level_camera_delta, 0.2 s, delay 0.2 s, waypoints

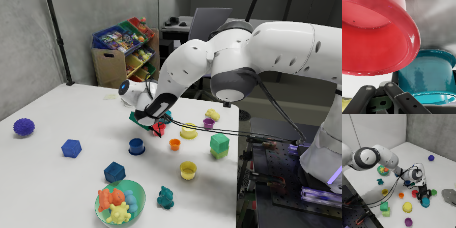R -33 638 929, 46 75 48, -71 -1 70, 67. Camera 659, 0 55 83, 100 0 0

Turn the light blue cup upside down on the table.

R502498507498501499460
